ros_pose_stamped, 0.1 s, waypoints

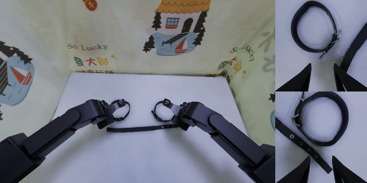R 398 -163 65, 22 4 -98, 80 -59 16, 41. L 401 167 73, 21 -6 -98, -86 -48 -16, 42. Base. Camera 217 23 631, 50 1 -87, 0 -100 -1
right_pose: {position: {x: 0.3978, y: -0.1626, z: 0.0651}, orientation: {x: 0.884, y: 0.454, z: 0.106, w: 0.035}}
right_gripper: {position: 0.0414}
left_pose: {position: {x: 0.4011, y: 0.1667, z: 0.0730}, orientation: {x: -0.854, y: 0.508, z: -0.107, w: 0.030}}
left_gripper: {position: 0.0420}
base: {forward: 0.0000, left: 0.0000, turn_left: 0.000}

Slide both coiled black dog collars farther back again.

right_pose: {position: {x: 0.4061, y: -0.1574, z: 0.0666}, orientation: {x: 0.905, y: 0.404, z: 0.122, w: 0.041}}
right_gripper: {position: 0.0424}
left_pose: {position: {x: 0.4073, y: 0.1712, z: 0.0723}, orientation: {x: -0.875, y: 0.469, z: -0.117, w: 0.027}}
left_gripper: {position: 0.0424}
